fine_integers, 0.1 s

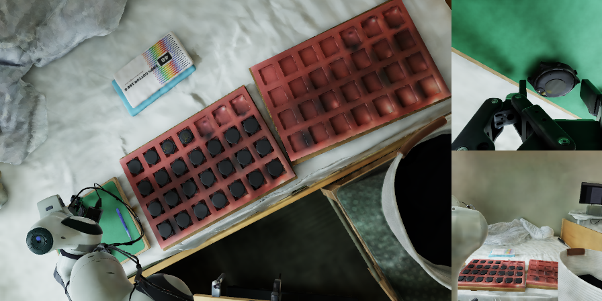R 747 -344 38, 34 -12 -93, 35 94 0, 63. Camera -6 -457 1137, 20 -8 -98, -98 -2 -20
74665,-34353,3761,4902,27303,-881,6263

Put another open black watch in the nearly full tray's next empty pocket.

74973,-34330,3711,4854,27240,-946,5823
